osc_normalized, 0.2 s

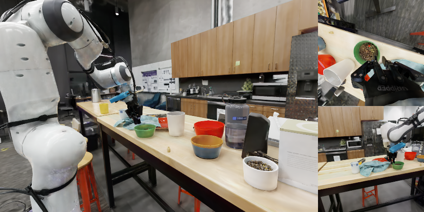R 482 86 71, -2 -26 -96, 12 96 -27, 25. Camera -179 -478 294, 84 52 -16, 52 -85 -6

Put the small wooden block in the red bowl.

[-0.115, -0.234, 0.070, 0.068, -0.036, -0.226, 0.21]
